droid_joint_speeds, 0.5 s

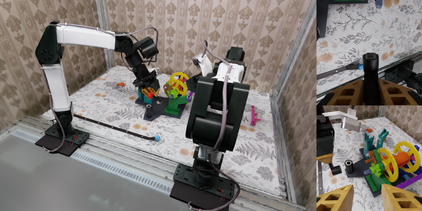R joints -2 58 49 -37 -58 -45, 253 -171 249, 40 83 -40, 91 -41 6, 32. L joints -52 94 82 -53 17 -53, 206 -32 182, 1 -50 -87, -3 -87 50, 16. Camera -405 -304 598, 76 31 -58, 38 -92 0

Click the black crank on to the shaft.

[-0.14, 0.09, 0.19, -0.26, 0.00, -0.15, 0.66, 0.03, 0.28, 0.27, -0.07, 0.01, 0.01, 1.00]
